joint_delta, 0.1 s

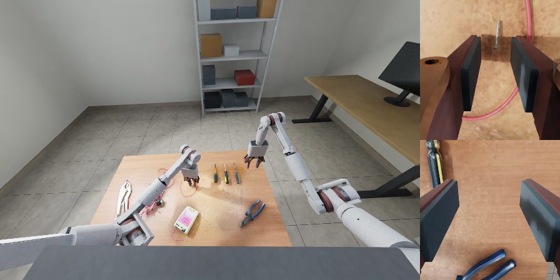R joints 144 -86 -112 -67 22 117 18, 596 -217 129, 0 -1 -100, 4 -100 1, 45. L joints -109 -101 131 -84 -4 105 -31, 541 134 24, 0 0 -100, -21 -98 0, 22. Torso joints 601. Base. Camera 114 0 816, 71 3 -70, 1 -100 -3

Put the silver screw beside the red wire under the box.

R500500500500500500500501 L499500500504500497500499
